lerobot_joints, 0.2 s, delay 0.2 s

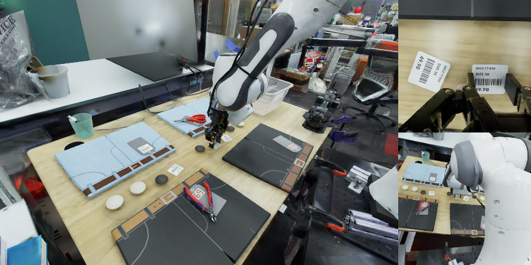R joints 16 36 -11 -121 18 157 -7, 569 31 11, 1 0 -100, 9 100 1, 42. Camera 308 608 481, 42 -71 -56, -83 -55 7
{"j1.pos": 15.7, "j2.pos": 35.9, "j3.pos": -11.1, "j4.pos": -120.7, "j5.pos": 18.3, "j6.pos": 156.7, "j7.pos": -6.8, "grip.pos": 47}

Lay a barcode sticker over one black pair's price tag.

{"j1.pos": 15.7, "j2.pos": 35.9, "j3.pos": -11.1, "j4.pos": -120.7, "j5.pos": 18.3, "j6.pos": 156.7, "j7.pos": -7.0, "grip.pos": 1}
